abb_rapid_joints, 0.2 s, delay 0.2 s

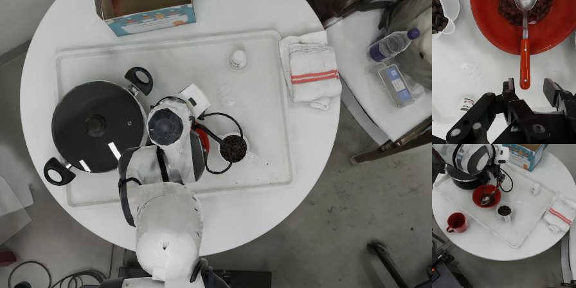R joints -1 39 1 -115 -15 168 17, 656 26 129, 25 -1 -97, 4 100 0, 44. Camera 456 -77 1485, 8 1 -100, 4 -100 0
MoveAbsJ [-0.6,38.9,1.3,-115.1,-14.5,168.4,17.1], vmax, fine, tool0;
g_MoveTo 44.5;

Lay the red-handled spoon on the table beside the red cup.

MoveAbsJ [0.2,46.2,0.2,-110.7,-14.9,171.4,17.6], vmax, fine, tool0;
g_MoveTo 44.4;
